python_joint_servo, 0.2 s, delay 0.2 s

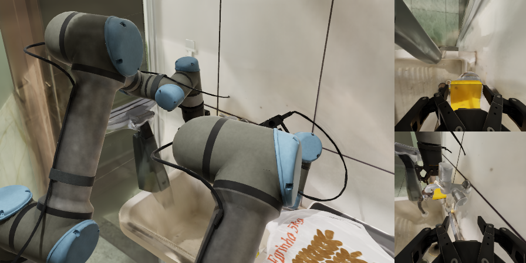R joints -59 -144 -77 -1 123 -45, 744 235 435, 26 81 -53, 95 -13 27, 72. L joints -57 -124 -94 -45 87 -76, 652 467 367, 14 4 -99, 94 31 14, 84. Camera -40 -605 1163, 47 72 -51, 84 -54 0
right.servo_j([-1.029, -2.508, -1.339, -0.017, 2.155, -0.779])
right.gripper.move(0.072)
left.servo_j([-1.002, -2.172, -1.640, -0.782, 1.516, -1.323])
left.gripper.move(0.084)

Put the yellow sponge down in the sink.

right.gripper.move(0.073)
left.servo_j([-1.002, -2.171, -1.638, -0.786, 1.515, -1.318])
left.gripper.move(0.055)
